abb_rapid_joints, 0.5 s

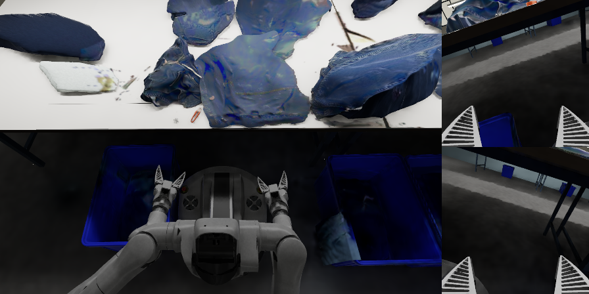R joints -156 6 5 -167 -19 -25 18, 353 -257 -163, 91 1 -41, 13 -95 27, 119. L joints 167 45 -24 -166 -26 20 33, 369 248 -131, 94 -3 -35, -14 -95 -29, 119. Camera -154 -37 990, 51 3 -86, 1 -100 -3
T_ROB_R: MoveAbsJ [-156.0,6.5,5.5,-166.9,-19.4,-24.8,17.9], vmax, fine, tool0;
T_ROB_R: g_MoveTo 119.3;
T_ROB_L: MoveAbsJ [166.9,45.1,-24.1,-165.9,-26.4,19.9,33.0], vmax, fine, tool0;
T_ROB_L: g_MoveTo 119.0;

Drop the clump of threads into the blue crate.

T_ROB_R: g_MoveTo 119.1;
T_ROB_L: MoveAbsJ [156.4,41.5,-30.6,-167.9,-34.9,19.4,27.0], vmax, fine, tool0;
T_ROB_L: g_MoveTo 101.9;
